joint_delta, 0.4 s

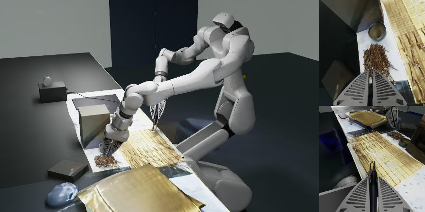R joints -89 -60 4 -151 44 -59 23, 352 -56 80, 34 63 -70, 88 -47 0, 22. L joints -8 47 90 -55 -15 -10 -58, 690 239 63, 28 -38 -88, -93 14 -35, 9. Camera 975 1683 816, -32 -88 -34, -94 35 0

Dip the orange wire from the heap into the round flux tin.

R500500500500500500500478 L509490501496502512515502
